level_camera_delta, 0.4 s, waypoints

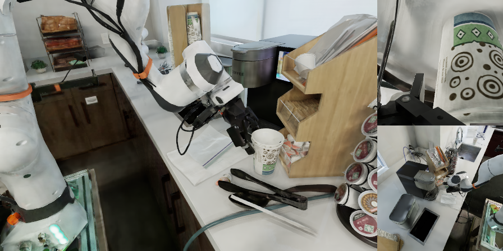R 173 393 539, 51 81 -29, 50 0 87, 88. Camera 479, -4 49 87, 100 8 0

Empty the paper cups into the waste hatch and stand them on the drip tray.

R520506493500499501499
